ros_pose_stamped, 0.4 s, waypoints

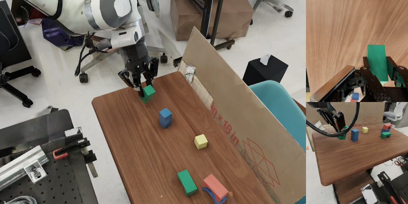R 567 217 82, 7 -45 -89, 96 29 -7, 29. Camera 373 -326 727, 24 59 -77, 93 -38 0
pose: {position: {x: 0.5674, y: 0.2168, z: 0.0819}, orientation: {x: 0.574, y: 0.785, z: -0.165, w: 0.164}}
gripper: {position: 0.0290}

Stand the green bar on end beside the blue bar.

pose: {position: {x: 0.5942, y: 0.1851, z: 0.0564}, orientation: {x: 0.589, y: 0.710, z: -0.247, w: 0.298}}
gripper: {position: 0.0004}
